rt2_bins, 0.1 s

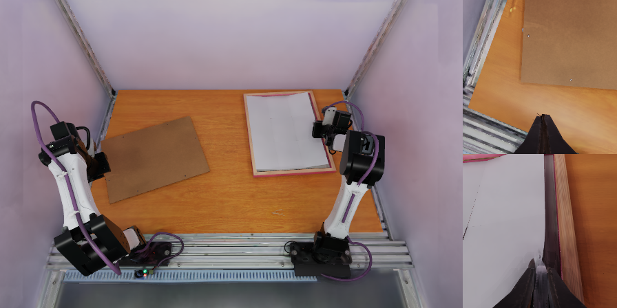R 531 -378 41, 80 11 -59, 6 -99 -10, 8. L 210 421 201, 23 10 -97, 43 -91 0, 0. Camera -163 4 967, 51 -1 -86, 0 -100 1

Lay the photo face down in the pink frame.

0 128 128 128 128 128 128 255 128 128 128 128 128 128 255
